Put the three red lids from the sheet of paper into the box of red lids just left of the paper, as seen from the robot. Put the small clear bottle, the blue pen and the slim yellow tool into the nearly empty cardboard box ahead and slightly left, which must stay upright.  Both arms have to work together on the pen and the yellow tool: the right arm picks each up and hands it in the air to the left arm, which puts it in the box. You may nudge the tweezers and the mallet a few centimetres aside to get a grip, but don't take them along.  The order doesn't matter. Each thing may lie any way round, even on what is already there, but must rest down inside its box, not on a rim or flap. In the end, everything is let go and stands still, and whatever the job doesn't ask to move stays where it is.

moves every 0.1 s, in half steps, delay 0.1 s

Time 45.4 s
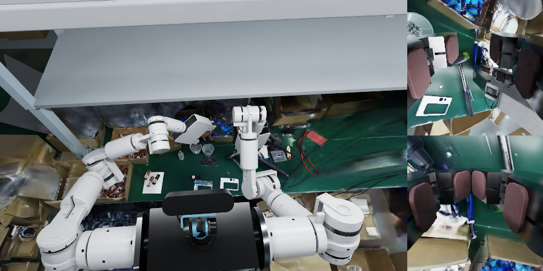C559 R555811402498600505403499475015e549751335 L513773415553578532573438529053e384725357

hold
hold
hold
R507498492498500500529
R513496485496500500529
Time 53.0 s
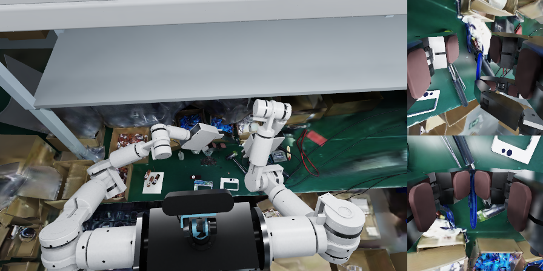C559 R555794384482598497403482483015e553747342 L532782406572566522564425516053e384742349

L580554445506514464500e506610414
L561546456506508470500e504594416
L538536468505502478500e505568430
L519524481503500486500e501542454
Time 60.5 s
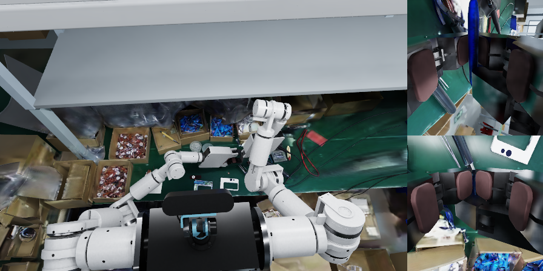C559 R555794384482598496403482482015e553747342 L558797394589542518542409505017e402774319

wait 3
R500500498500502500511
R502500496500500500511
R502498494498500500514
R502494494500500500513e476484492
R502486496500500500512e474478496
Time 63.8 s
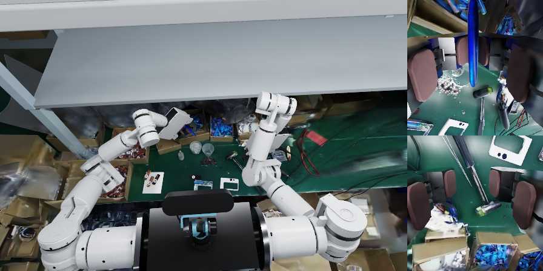C559 R557785383482598496403482484057e549739345 L480778427536585538570448549017e380733353

hold
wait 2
L414540522499482518500e488496499
L250590554501450552500e466492498
L311562538501464538500e474494498
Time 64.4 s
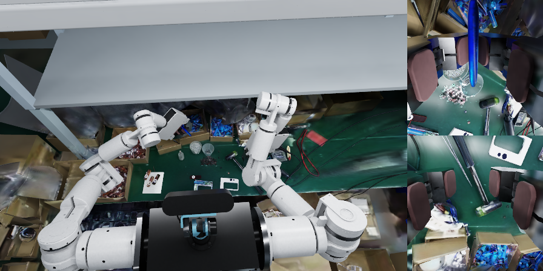C559 R557785383482598496403482484057e549739345 L464785431521589541570456557017e379732353

L366528519504476526500e478498497
L409514512503484518500e488498497
L476506502
hold
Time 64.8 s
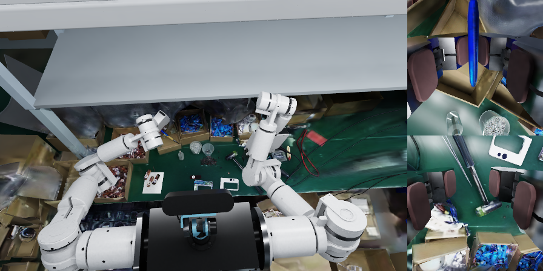C559 R557785383482598496403482484057e549739345 L436792435497590544565468569017e375731353

hold
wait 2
L500510500
L502524500
L502528502e519550481
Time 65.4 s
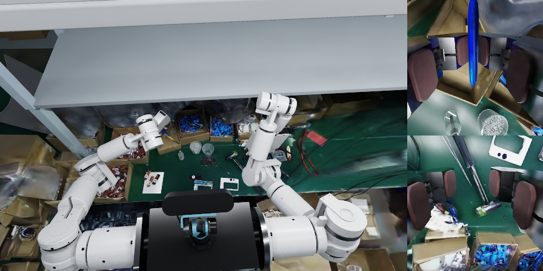C559 R557785383482598496403482484057e549739345 L437793435498590545566468568017e375732352

L502530500e528560476
L508532497500500496500
L504524498
L498524502e517536481
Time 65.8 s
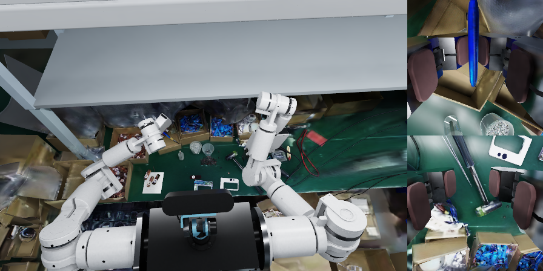C559 R557785383482598496403482484057e549739345 L438799436498589545566467568017e378741349

L497526508502500500500e526544478
L502530506502498500500
L498528506
L496522506502500500500
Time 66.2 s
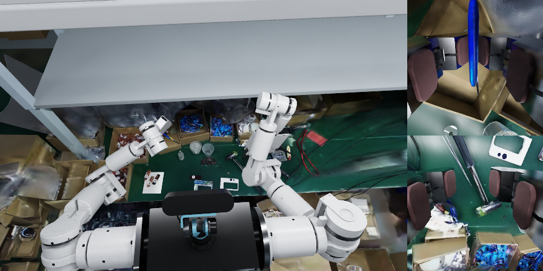C559 R557785383482598496403482484057e549739345 L437804438498589546566466568017e381747345

L498524502e518536477
L498530498e528540476
L504532496
L502522498500500500508
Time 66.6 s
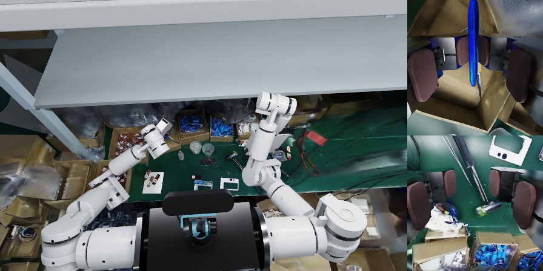C559 R557785383482598496403482484057e549739345 L437809438498588547566465567017e383753342

L500512498500500500508
L498506500500500500510e517512491
L498502500500500500508e516510493
L504502498
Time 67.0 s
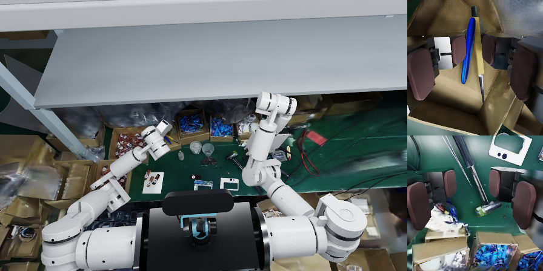C559 R557785383482598496403482484057e549739345 L437811439498588548566465567032e384755340

hold
hold
hold
hold
L500496500
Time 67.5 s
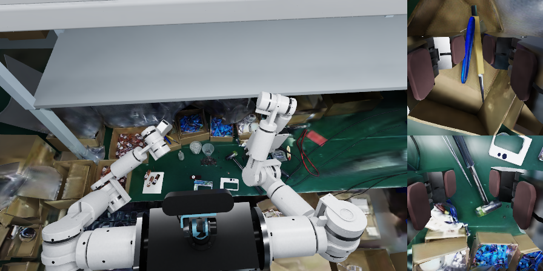C559 R557785383482598496403482484057e549739345 L437811439498588548566465567033e385756340

L500492500
L500484496
L501476492498500500500e524498504
L505472492e528496506
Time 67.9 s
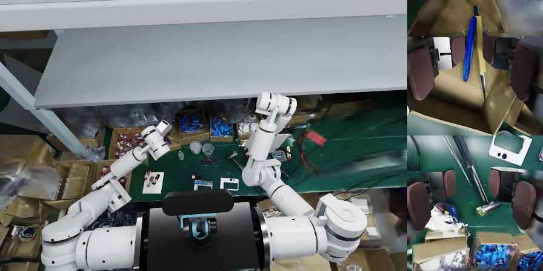C559 R557785383482598496403482484057e549739345 L437809437498589546566467567033e386755340

L509474493496500498500
L504478494
L503476492498500500511
L503476488496500500511
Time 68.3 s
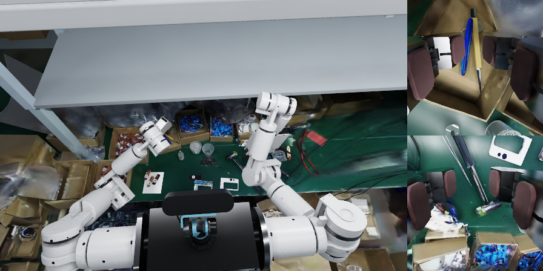C559 R557785383482598496403482484057e549739345 L437805435498589545565467568037e389754342

L507476488
L505480492498500500500
L502480496498500500514
L502472500500500498514
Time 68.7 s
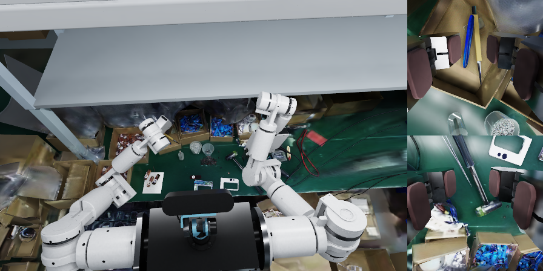C559 R557785383482598496403482484057e549739345 L438800433498590543566469569049e391751344

L502472500
L502472500
L502472500
L502470500
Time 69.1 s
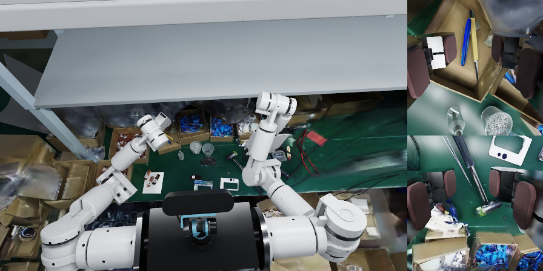C559 R557785383482598496403482484057e549739345 L438795433499590543565468569059e392748346

L500474500
L500488500
Le494492506
Le494492506
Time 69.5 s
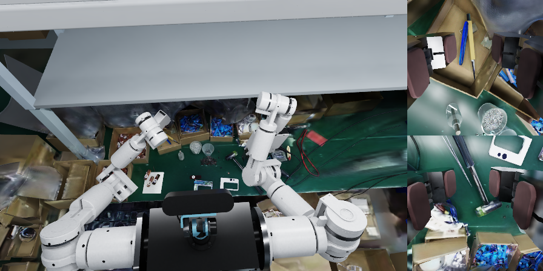C559 R557785383482598496403482484057e549739345 L438791433499590543565468569058e392746347

hold
hold
hold
L521504479496510506500e514494503
L571510427489534517500e544492505
